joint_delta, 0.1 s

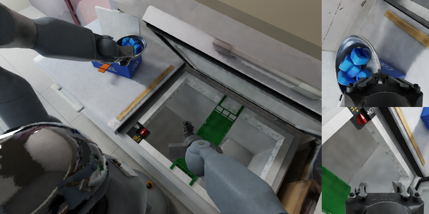R joints -91 -62 55 133 41 -12 -1, 408 -33 141, 46 42 -78, 54 57 62, 56. L joints 76 69 -19 -116 -101 21 -3, 513 430 200, 54 32 -78, -56 -55 -62, 9. Camera 117 -136 883, 36 31 -88, 65 -76 0

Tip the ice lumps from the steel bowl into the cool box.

L507499507508493500497491
